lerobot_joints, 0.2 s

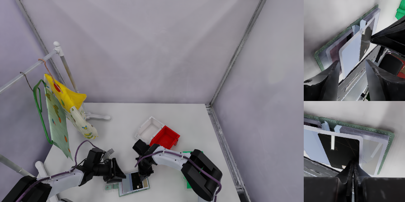R joints 49 107 65 -37 -17 39, 165 -3 30, -10 33 -94, 19 -92 -35, 0. L joints -20 79 19 4 41 -46, 167 101 41, 16 -77 -62, 15 -60 78, 38. Camera -59 -36 893, 68 -3 -73, -1 -100 3
{"right_j1.pos": 49.2, "right_j2.pos": 106.8, "right_j3.pos": 64.6, "right_j4.pos": -36.6, "right_j5.pos": -16.6, "right_j6.pos": 39.2, "right_grip.pos": 0, "left_j1.pos": -20.4, "left_j2.pos": 78.7, "left_j3.pos": 19.0, "left_j4.pos": 3.9, "left_j5.pos": 41.1, "left_j6.pos": -46.4, "left_grip.pos": 44}

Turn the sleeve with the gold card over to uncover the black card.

{"right_j1.pos": 49.2, "right_j2.pos": 107.3, "right_j3.pos": 64.7, "right_j4.pos": -36.1, "right_j5.pos": -15.2, "right_j6.pos": 39.2, "right_grip.pos": 0, "left_j1.pos": -19.3, "left_j2.pos": 77.8, "left_j3.pos": 18.7, "left_j4.pos": 7.7, "left_j5.pos": 47.7, "left_j6.pos": -47.5, "left_grip.pos": 43}
